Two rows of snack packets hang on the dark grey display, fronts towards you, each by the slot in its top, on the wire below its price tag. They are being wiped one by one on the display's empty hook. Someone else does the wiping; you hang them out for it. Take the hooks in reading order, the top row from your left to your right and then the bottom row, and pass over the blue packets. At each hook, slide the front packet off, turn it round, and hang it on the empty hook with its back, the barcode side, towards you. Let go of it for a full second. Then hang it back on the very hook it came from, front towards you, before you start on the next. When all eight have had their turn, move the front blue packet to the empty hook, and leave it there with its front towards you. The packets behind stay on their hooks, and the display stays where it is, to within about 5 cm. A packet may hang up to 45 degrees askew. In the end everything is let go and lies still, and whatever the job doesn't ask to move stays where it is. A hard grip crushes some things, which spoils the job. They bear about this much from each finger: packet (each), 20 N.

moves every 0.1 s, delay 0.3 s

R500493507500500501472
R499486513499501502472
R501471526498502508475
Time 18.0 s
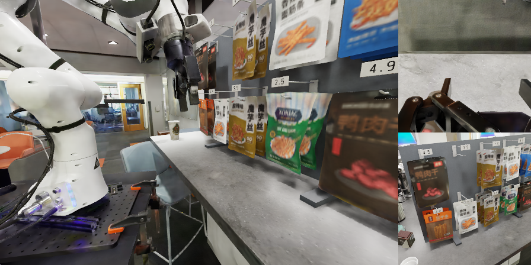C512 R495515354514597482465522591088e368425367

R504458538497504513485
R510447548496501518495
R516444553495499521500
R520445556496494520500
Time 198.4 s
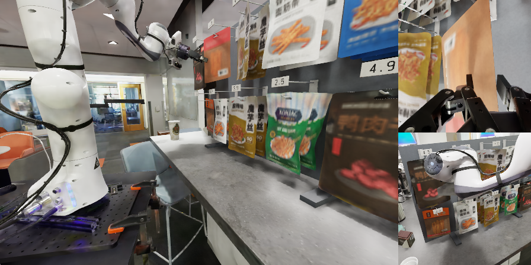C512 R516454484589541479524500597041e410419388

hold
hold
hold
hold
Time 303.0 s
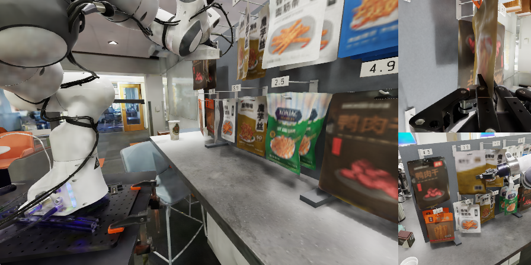C512 R512454459516522596401499517007e442469304

R513507509
R511507509
R510507508
R510507508
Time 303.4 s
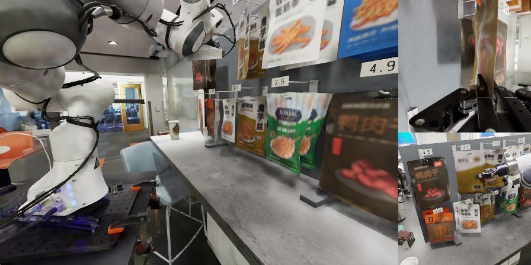C512 R513454460516522596401499517007e443470305

R509506507
R507504506
R505503504
R503502501
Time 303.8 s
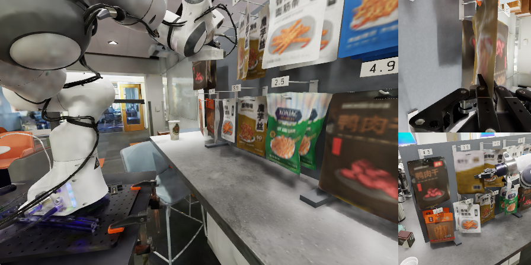C512 R515455461515523596401500516007e445470306

hold
hold
R499500498
R499500498
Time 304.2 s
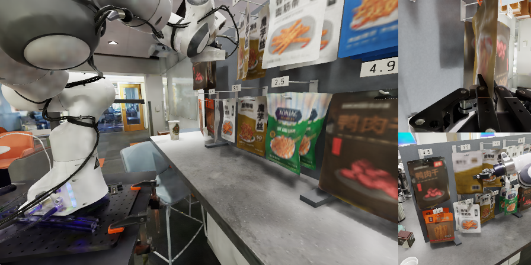C512 R516456463515524596401500516007e447469307

R499500498
R499499498
R499499498
R498499498
R498499499
R497500500
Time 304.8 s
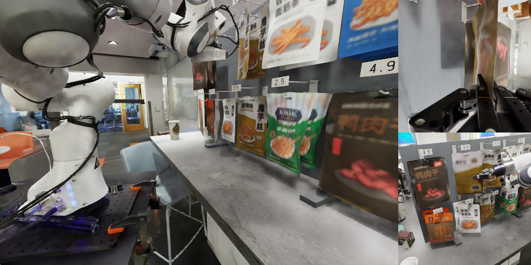C512 R517456463516524596401501516007e446469307

R497500500
R497500500
R498500500
hold
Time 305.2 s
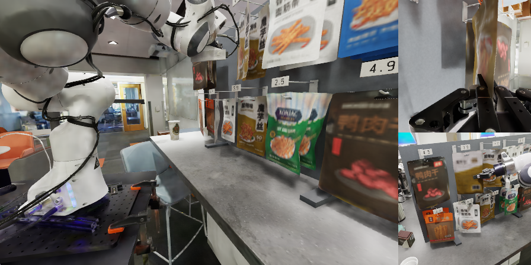C512 R517456462516524596401500516007e446469307

hold
hold
hold
R503500502
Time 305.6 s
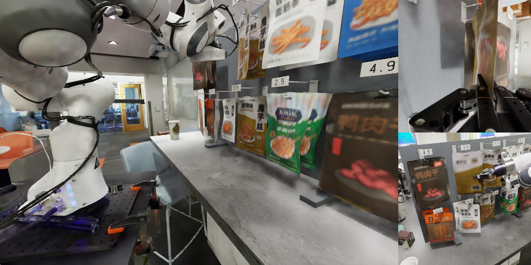C512 R516456462516525596401500516007e446468307

R507501503
R510501505
R514501506
R517501508
R519500510
R516500510
R515501510
R515502510
R514503509
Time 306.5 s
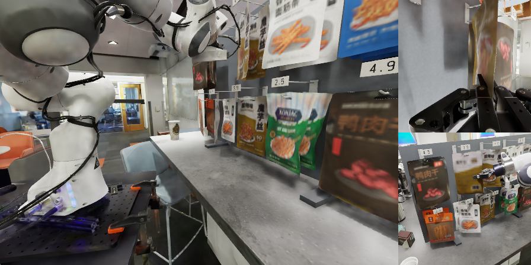C512 R519456462517525595402500517007e447468308

R514504509
R514506509
R512505508
R510504507
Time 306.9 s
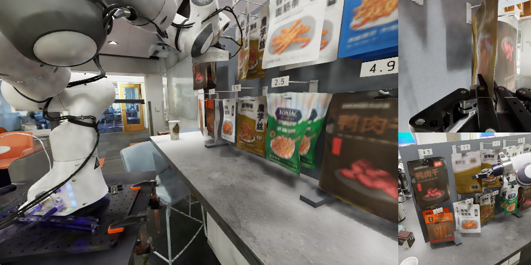C512 R521457464517525595402499517007e449468309

R509501507
R508501506
R507501506
R507501506
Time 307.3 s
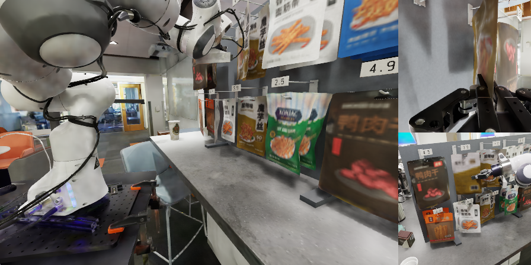C512 R522458464516525595402498517007e450468310

R506501506
R504501504
R502500502
hold
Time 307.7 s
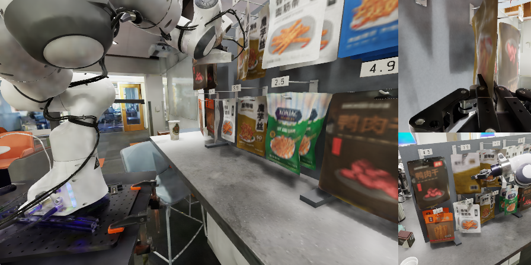C512 R524458465516525596401500517008e451468311

hold
hold
hold
hold
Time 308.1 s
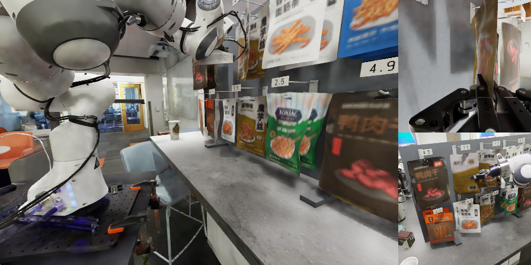C512 R525458466516525596401500517007e452469312

hold
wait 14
R500499500500500500540
R500499500500501500540
R500500500500501501540
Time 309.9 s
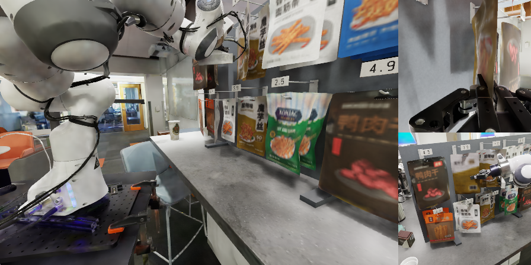C512 R524458466516524596401500516007e452469311

R501501500500500501540
R501502500500500501532
R501502500500500501522
R501502500500500501513
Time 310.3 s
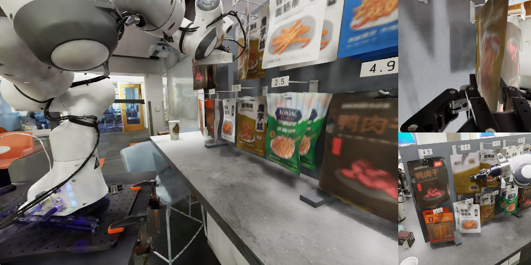C512 R524458466516524596401500516033e452469311

hold
hold
hold
hold
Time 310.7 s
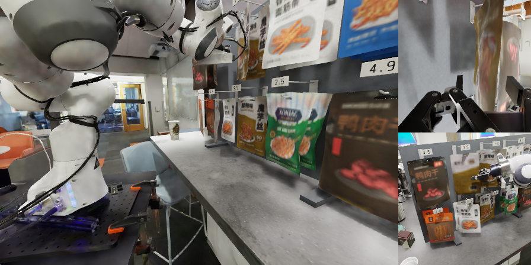C512 R524458466516524596401500517060e452469311

hold
hold
hold
hold
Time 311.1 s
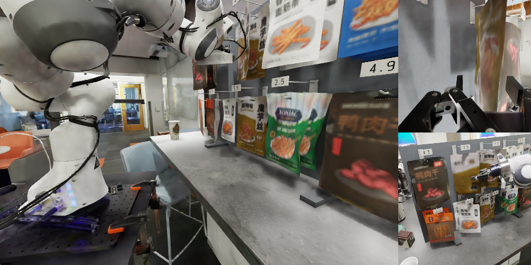C512 R524458465516524596401499517060e452469311

hold
hold
hold
hold
hold
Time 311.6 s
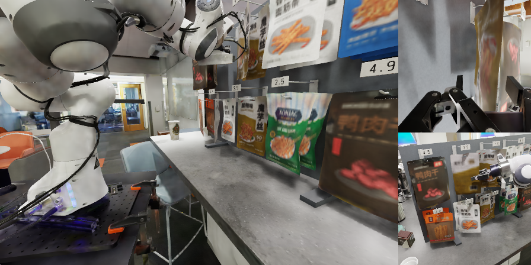C512 R524458465516524596401499517060e452469311

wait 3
R500500501500500500461
R500500501500500500461
R500500501500500500464
R500500501500500500474
R500500501500500500484
R500500501500500500493
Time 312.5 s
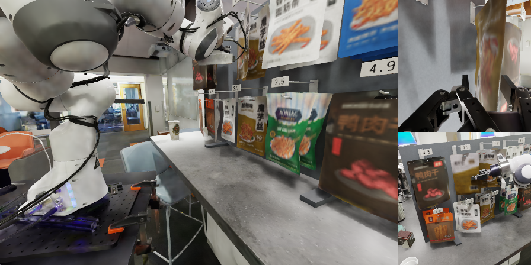C512 R524458465516524596401499517037e452469311

hold
hold
hold
hold
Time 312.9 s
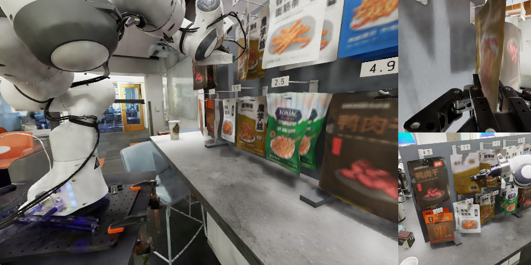C512 R524458466516524596401499517020e452469311

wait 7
R500499500500500500494
R500499500500500500494
hold
hold
hold
hold
hold
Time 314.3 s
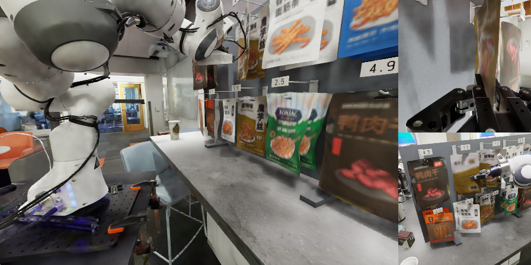C512 R524458466516524596401499517014e452469311

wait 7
R500499500500500500493
R500499500500500500493
R500500500500500500495
hold
hold
hold
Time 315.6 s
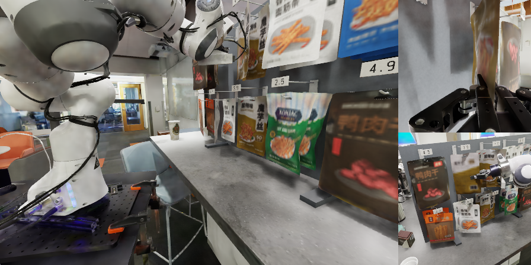C512 R524458466516524596401499517008e452469311

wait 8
R498498498
R496496496
R491495494
R487494491
R480496487
R474499484
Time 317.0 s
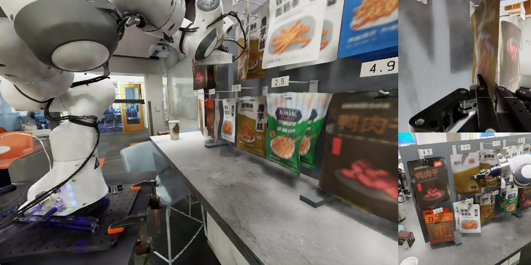C512 R524457466516523596401499517008e452469311

R468501482
R465502480
R463502480499501500500
R463502479498501501500
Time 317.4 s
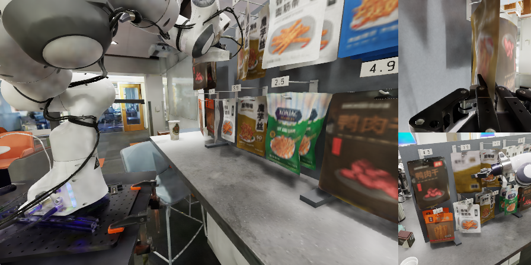C512 R519455464516524596401500517008e448468309

R466500479493506502500
R470499480488510503500
R475501482484515504500
R481506484480519505500
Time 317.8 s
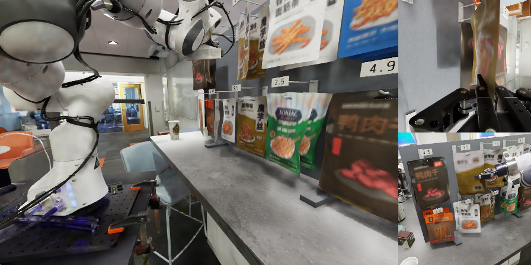C512 R511454460517525595402499518008e441467305

R487513488478521506500
R491517490477523507500
R493519491478524508500
R494519491480524508500
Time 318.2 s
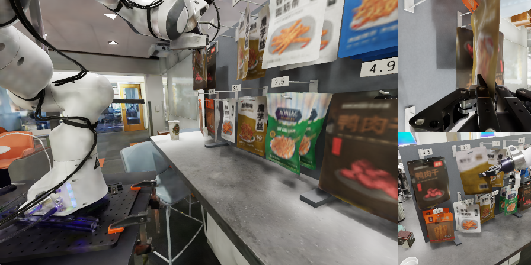C512 R502450455528538588405498531008e424456305

R496520491482525509500
R497519490484525509500
R497519489486526510500
R497519489487526510500
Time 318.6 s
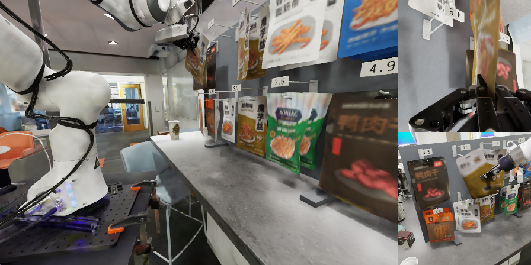C512 R497453454540555574412499548008e408443311

R497521489488526510500
R497522489489527509500e466477539
R497524489491527509500e469480539
R497527489492528509500
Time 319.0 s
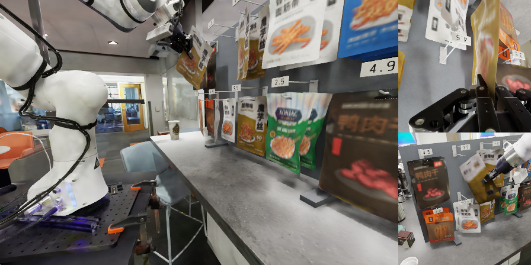C512 R493458452549568555426498567008e397435320

R498530488494528508500
R498532488495529508500
R498536487496529506500
R498539486497529505500
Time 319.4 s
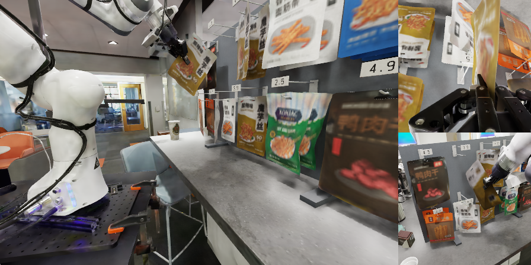C512 R490465451554576536445499584008e389430329

R499544484498529503500
R500548481498530501500
R503551478498529498500
R505551476498527495500
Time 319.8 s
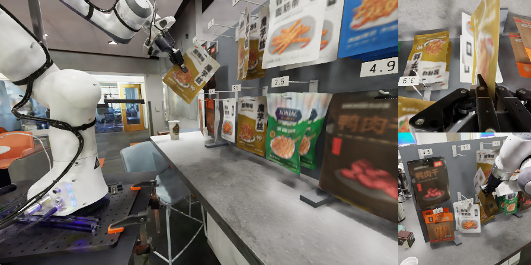C512 R487476449556581517473498596008e384427338

R507541478498521494500
R509540477498519492500e483498526
R511540477499519490500
R512538478499517490500
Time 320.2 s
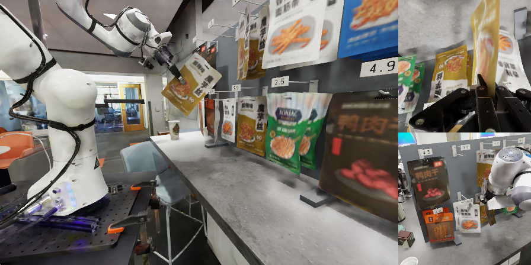C512 R485489446559581503497499600008e380425345

R515541477498515489500
R517542476497514488500
R518541476497513488500
R520543475497513487500
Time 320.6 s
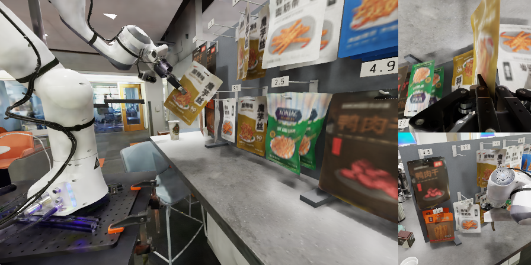C512 R486500442564576491514500599008e377424353

R523543475496512486500
R522539476496510487500
R525539476495508486500
R528538475495507486500
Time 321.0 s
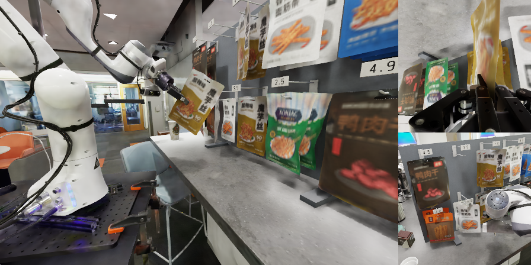C512 R491512436573565478529500596008e378422363

R527535475495507487500
R531534473494507487500
R534532474493506486500
R539531475492505485500
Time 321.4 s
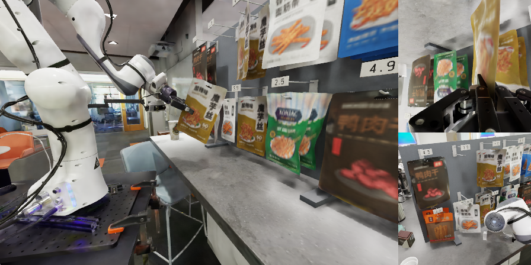C512 R496521431579554472534499594008e383420373

R544529481493504486500
R548528485494503488500
R550527489495502489500
R539523492496502493500
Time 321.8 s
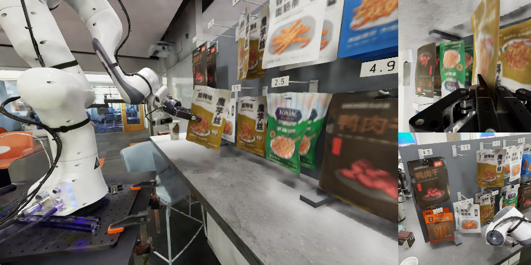C512 R504529424585538465538500592008e397418382

R535518496498502496500
R532512499498502498500
R531505500498502498500
R527503498498502498500
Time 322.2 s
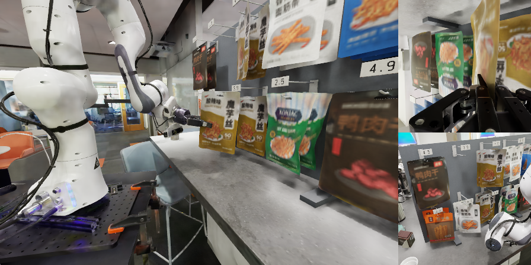C512 R517536422589527463539499592008e420420388

R524503497
R520503495
R518502495
R517501494
